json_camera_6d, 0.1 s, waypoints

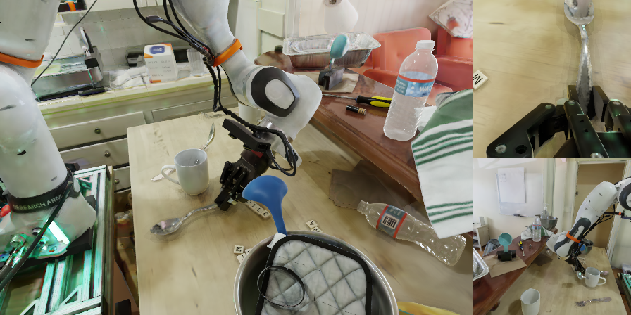R -33 109 680, -60 80 6, -52 -44 74, 23. Camera 496, -5 -82 -57
{"arm": {"position": [-0.033, 0.109, 0.680], "rotation": [-0.613, -0.411, -0.675, -0.515, -0.440, 0.735], "gripper": 0.023}}

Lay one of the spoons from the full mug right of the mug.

{"arm": {"position": [-0.035, 0.107, 0.678], "rotation": [-0.619, -0.417, -0.666, -0.501, -0.443, 0.743], "gripper": 0.046}}
